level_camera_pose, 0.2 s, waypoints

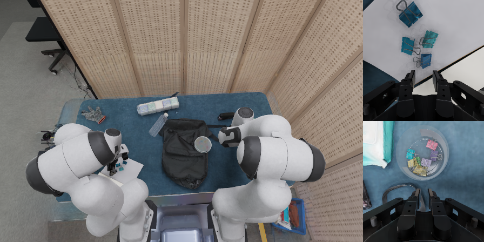R 328 1065 513, 9 99 9, -4 9 -99, 15. L -426 1122 319, -27 90 -33, 54 -14 -83, 32. Camera 1160, 0 86 51, 100 0 0
R582766378509599509496509401015 L394781330473590467554486417032

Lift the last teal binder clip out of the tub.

R588766379519597517488519403010 L394779330472590467554486417034
